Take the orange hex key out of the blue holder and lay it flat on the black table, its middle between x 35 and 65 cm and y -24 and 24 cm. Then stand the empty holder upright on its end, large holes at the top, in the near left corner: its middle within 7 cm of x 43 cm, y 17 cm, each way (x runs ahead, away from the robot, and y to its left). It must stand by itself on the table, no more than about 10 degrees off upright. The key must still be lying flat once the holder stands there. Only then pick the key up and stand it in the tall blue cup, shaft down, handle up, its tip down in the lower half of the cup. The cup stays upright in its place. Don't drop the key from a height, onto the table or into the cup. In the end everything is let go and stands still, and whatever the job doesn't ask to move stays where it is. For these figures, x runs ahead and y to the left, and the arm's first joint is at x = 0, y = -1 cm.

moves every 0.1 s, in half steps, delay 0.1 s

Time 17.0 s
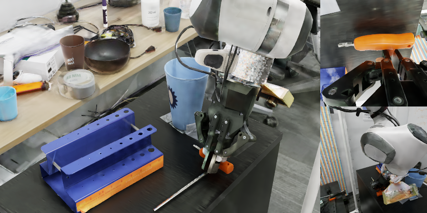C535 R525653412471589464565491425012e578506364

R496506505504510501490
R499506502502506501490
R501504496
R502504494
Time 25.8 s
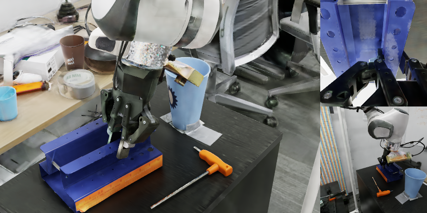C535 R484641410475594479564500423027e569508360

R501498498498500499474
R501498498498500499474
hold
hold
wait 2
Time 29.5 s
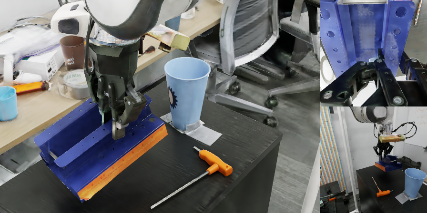C535 R484625404497600498563500423027e578504354

R509482454531504452490
R508484458533504453490
R504490461534506451490
R501492464535506449490
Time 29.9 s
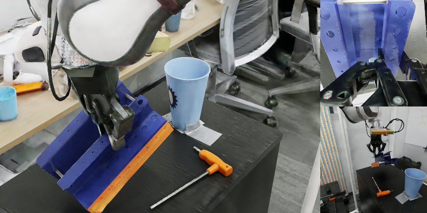C535 R485623395517598513563500422027e575505351

R501494464535506447490
R498494465537506448490
R498494465537506448490
R498492465537506448490
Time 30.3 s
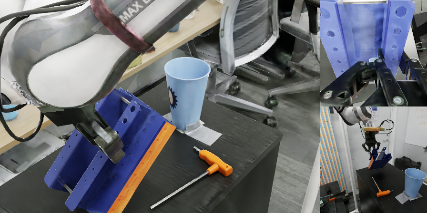C535 R486622386541586530561499421027e563509348

R499492463538506446490
R499492463538506446490
R497494463539506444490
R497498463539506444490
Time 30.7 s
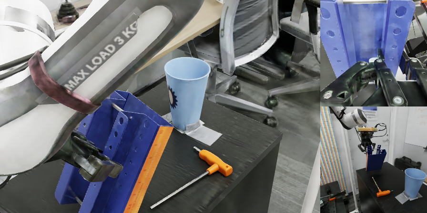C535 R486622380556571542560500420027e552515344

R498502461539506444490
R497500475529506458490
R498506482528506459490
R500506489528506461490
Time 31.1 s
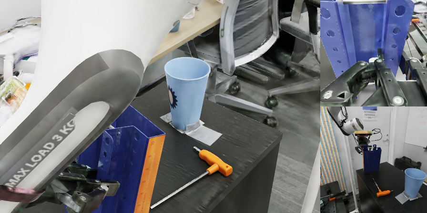C535 R485624373569552551559500419027e538526338

R505504493528506461490
R504502495520506469490
R505502498513506477490
R506506502506506483490
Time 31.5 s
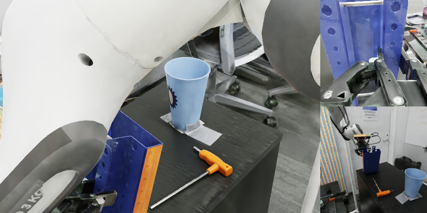C535 R485626372575537555559502419027e531534335

R509512504505506487490
R510516506505506487490
R511522504505506487490
R513524505502504488490
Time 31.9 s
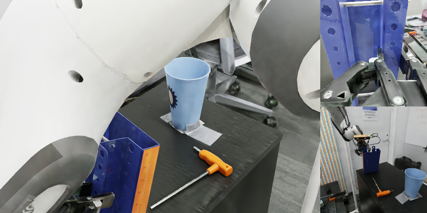C535 R484626371576535555559502419027e529537334

R513524505502504488490
R513524505502504490490
R512524507502504490490
R512524507502504490490
R512524507502504490490
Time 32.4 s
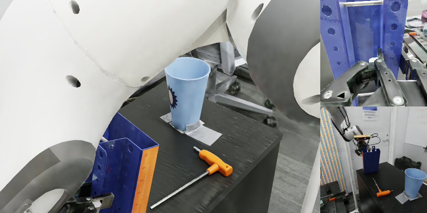C535 R484626371576534556559502419027e529538334

R513522505502504490490
R511522504499504491490
R511520504498504493490
R509520504498504495490
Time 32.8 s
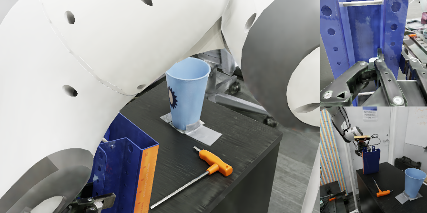C535 R485627372577531556558502419027e528539334

R506516500
R503506499
R498498495
R498498495
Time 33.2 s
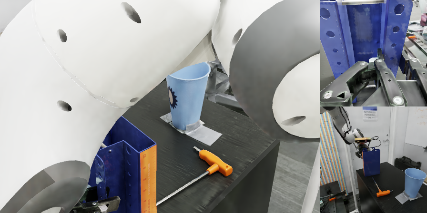C535 R486629373578528555558501418027e526541334

R498498493
R498498493
R498498493
R500498494
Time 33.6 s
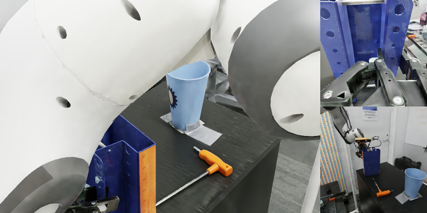C535 R486629373578529555557501418027e526541335

R500498494
R502496494
R501496496
R503496497
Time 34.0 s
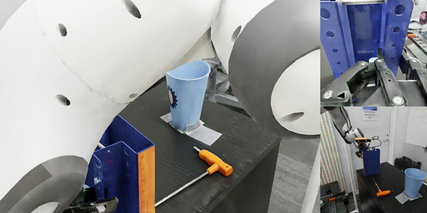C535 R485629372578530554557500418027e526541335

R503496499
R504496501
R504496501
R504496501
R504496501
R504496501501500498518
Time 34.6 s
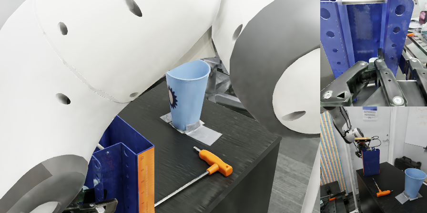C535 R485629372578531554557500418027e526541335

R504496501501500498518
R502496501501500498518
R502496501503500499511
R480484486499500502500
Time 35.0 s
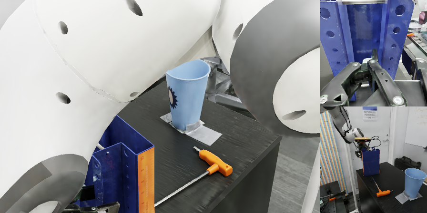C535 R485629372578531554557499418043e526541335

R458472469498500506500
R442464456496500509500
R462438453488500519500
R490420458480500529500
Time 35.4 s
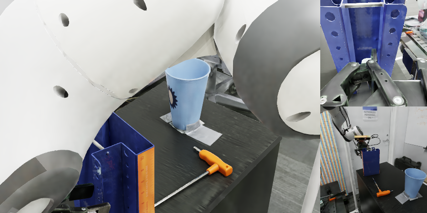C535 R481626368577535554558500418044e528539334

R529404470473500537500
R556398483468498544500
R581402497465498547500
R598412508465498547500
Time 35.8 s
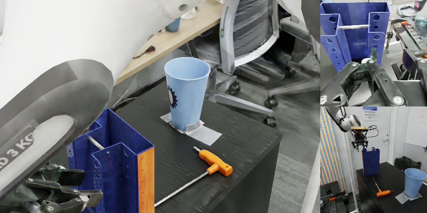C535 R482613363570553548558499418044e539526336

R606440526468498545500
R607468539471496542500
R591490537476496536500
R581514546476496534500
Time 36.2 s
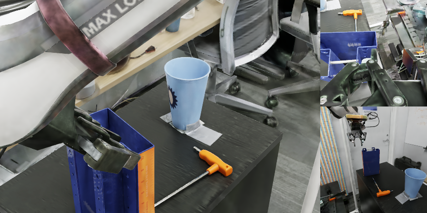C535 R496601367555575537558498419044e568507343

R572530553476496536500
R557534552478498530500
R553540557477498532500
R548544559476498536500
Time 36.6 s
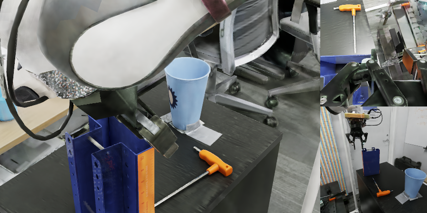C535 R505605373544584530559498419044e586502346

R538540553479498533500
R537542555476498534500
R534546556476496536500
R526542551479496533500
